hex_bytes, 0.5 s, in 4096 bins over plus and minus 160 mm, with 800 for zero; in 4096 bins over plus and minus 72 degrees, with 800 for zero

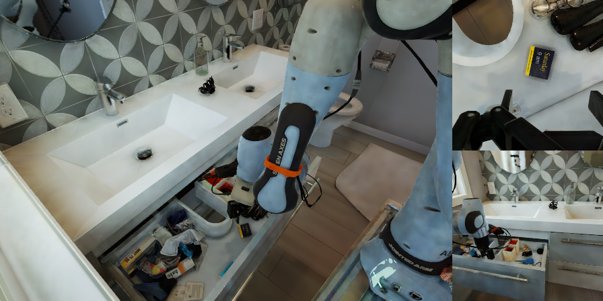R 78 689 468, 1 100 0, 93 -1 36, 84. Camera 531, 0 65 76, 100 0 0

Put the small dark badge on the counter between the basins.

8487C8A7D80080180A6B1
